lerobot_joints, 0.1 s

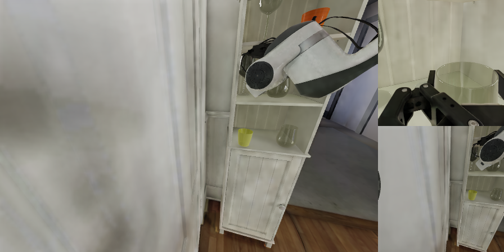R joints 19 6 17 -125 -98 96 -48, 614 128 372, 73 -69 0, -69 -73 1, 76. Camera 21 557 382, 92 -2 -38, -3 -100 -3
{"j1.pos": 18.8, "j2.pos": 5.9, "j3.pos": 17.5, "j4.pos": -125.0, "j5.pos": -98.4, "j6.pos": 96.0, "j7.pos": -48.3, "grip.pos": 86}

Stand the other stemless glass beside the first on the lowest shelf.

{"j1.pos": 22.6, "j2.pos": -4.6, "j3.pos": 21.1, "j4.pos": -137.2, "j5.pos": -94.5, "j6.pos": 97.8, "j7.pos": -44.6, "grip.pos": 41}
